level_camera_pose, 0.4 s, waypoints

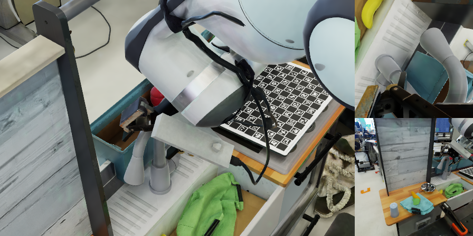R -58 739 678, -51 85 13, -85 -52 1, 85. Camera 916, 0 70 72, 100 0 0
R485685420449585513415448501085

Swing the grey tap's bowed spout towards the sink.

R493687418449585513414448500085
